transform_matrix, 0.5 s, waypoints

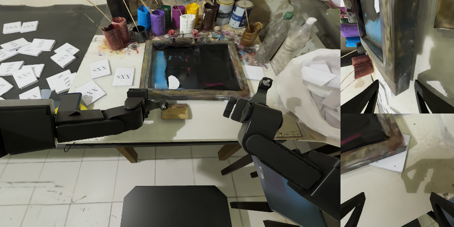R 483 -232 80, 56 -26 -78, -40 -92 2, 97. L 587 138 36, 85 -1 -53, -53 0 -85, 54. Base. Camera 219 26 526, 50 0 -86, -1 -100 0
right matrix: 0.723 -0.400 0.563 0.483 -0.305 -0.916 -0.260 -0.232 0.620 0.016 -0.784 0.080; gripper: 0.097
left matrix: -0.010 -0.534 0.846 0.587 -1.000 0.004 -0.009 0.138 0.001 -0.846 -0.534 0.036; gripper: 0.054
base: 0.000 0.000 0.000

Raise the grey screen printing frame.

right matrix: 0.723 -0.400 0.563 0.483 -0.305 -0.916 -0.260 -0.232 0.620 0.016 -0.785 0.080; gripper: 0.100
left matrix: -0.006 -0.545 0.838 0.592 -1.000 0.005 -0.004 0.141 -0.002 -0.838 -0.545 0.032
